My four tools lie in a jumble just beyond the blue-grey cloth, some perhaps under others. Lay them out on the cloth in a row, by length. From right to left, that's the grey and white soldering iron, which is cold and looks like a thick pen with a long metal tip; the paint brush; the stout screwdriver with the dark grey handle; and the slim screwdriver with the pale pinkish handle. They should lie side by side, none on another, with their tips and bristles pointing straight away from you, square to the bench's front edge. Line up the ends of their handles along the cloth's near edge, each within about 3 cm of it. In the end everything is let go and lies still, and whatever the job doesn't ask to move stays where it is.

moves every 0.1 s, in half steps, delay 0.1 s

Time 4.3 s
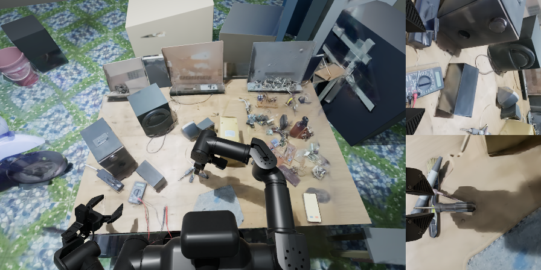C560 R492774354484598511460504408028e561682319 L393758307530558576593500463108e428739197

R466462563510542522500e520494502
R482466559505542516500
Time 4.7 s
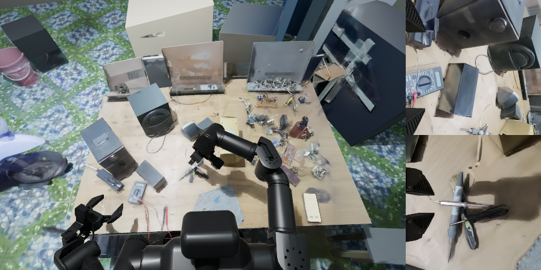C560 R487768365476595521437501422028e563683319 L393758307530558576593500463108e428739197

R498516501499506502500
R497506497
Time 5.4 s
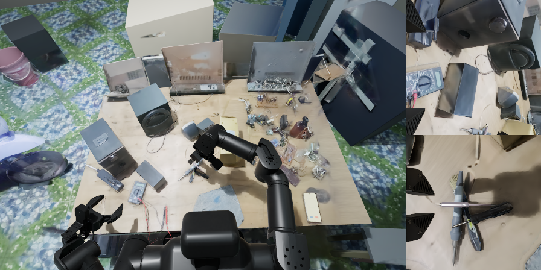C560 R486771366476595522434500424028e563685319 L393758307530558576593500463108e428739197

R498554499
R499556498
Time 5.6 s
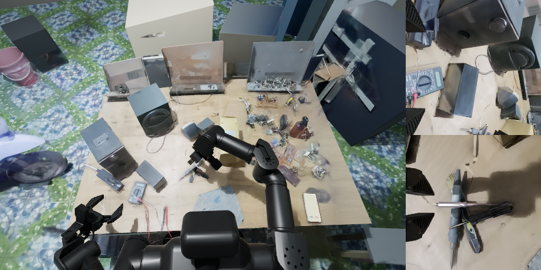C560 R486776366476595521434500425028e561687319 L393758307530558576593500463108e428739197

R503548497
R501536496
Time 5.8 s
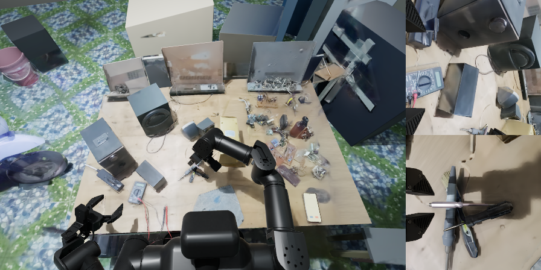C560 R486781366477595521434500425028e560689318 L393758307530558576593500463108e428739197

R500522500
R501516498
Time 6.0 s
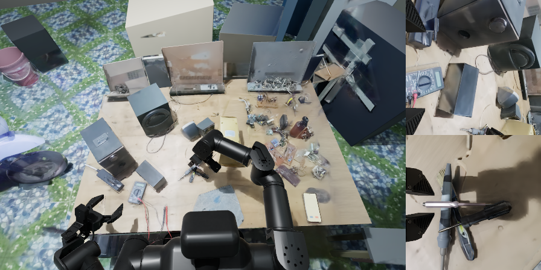C560 R486783366477595521434500425028e560690318 L393758307530558576593500463108e428739197

R500508500500500500472
R501504498500500500472
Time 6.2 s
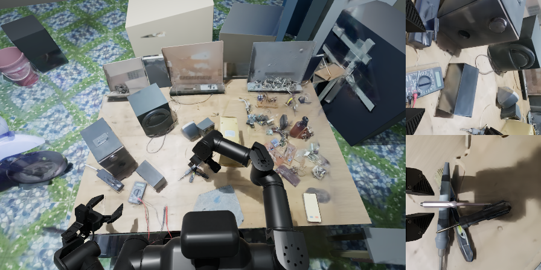C560 R486784366477595521434500425018e559691318 L393758307530558576593500463108e428739197

R500502500500500500482
R500502500498500499491
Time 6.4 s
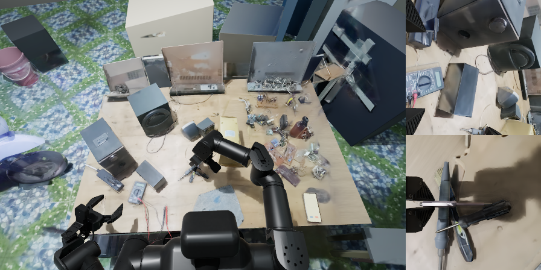C560 R486784366477595521434500425010e559691318 L393758307530558576593500463108e428739197

R500502500498500499491
R502502501501500498491
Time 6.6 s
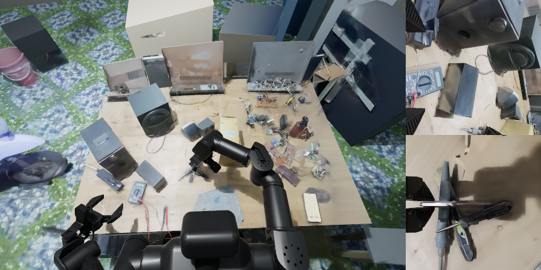C560 R486784366477595520434500425010e559691318 L393758307530558576593500463108e428739197

R502488499
R501474498
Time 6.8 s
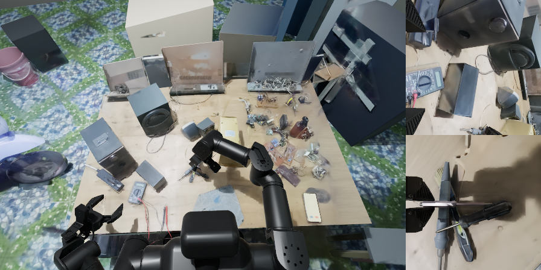C560 R486784366477595520434500425010e559690318 L393758307530558576593500463108e428739197

R499458502
R497450503
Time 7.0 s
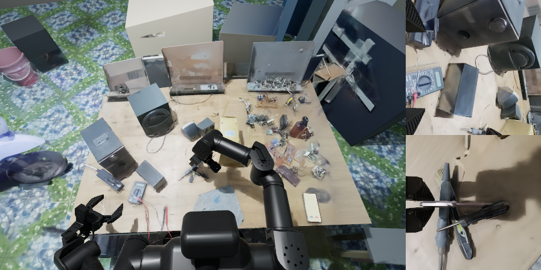C560 R486780365478595520434501425010e560689318 L393758307530558576593500463108e428739197

R497466503
R497486503
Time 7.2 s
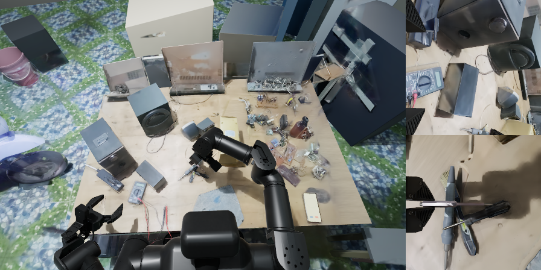C560 R486776366477595521434501425010e560687318 L393758307530558576593500463108e428739197

hold
hold
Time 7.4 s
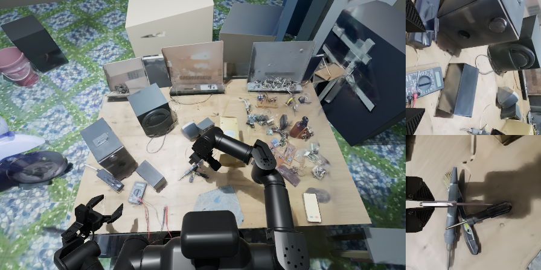C560 R486776366477595521434501425010e560687319 L393758307530558576593500463108e428739197

R502498488499490498491
R501500475499480496491
R505502449499458489491
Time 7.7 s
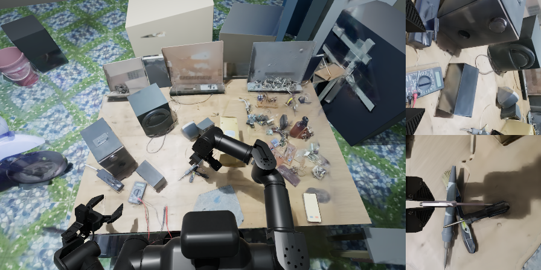C560 R486776363477596519440501420010e560686319 L393758307530558576593500463108e428739197

R508504425496442484491
R509502417496434484491
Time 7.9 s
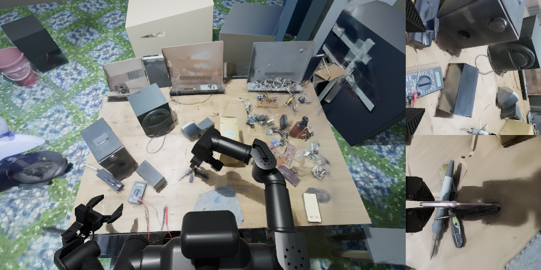C560 R487777355479597512458502409010e560683319 L393758307530558576593500463108e428739197

R507504414496432486491
R511506416498430487491
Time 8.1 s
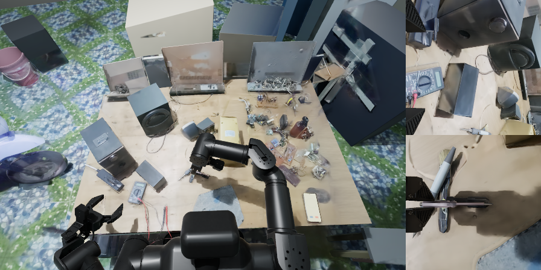C560 R487777348481598507475502403010e559681319 L393758307530558576593500463108e428739197

R512506414497428489491
R513508410495428490491
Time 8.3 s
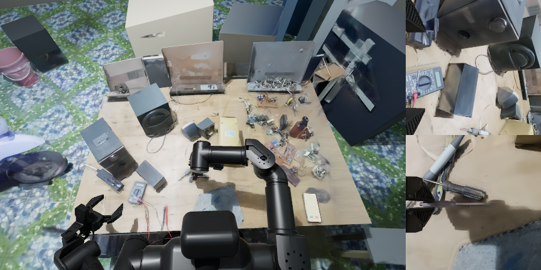C560 R488778339483599501501501400010e559676319 L393758307530558576593500463108e428739197

R514508412495428490491
R517508411495426490491
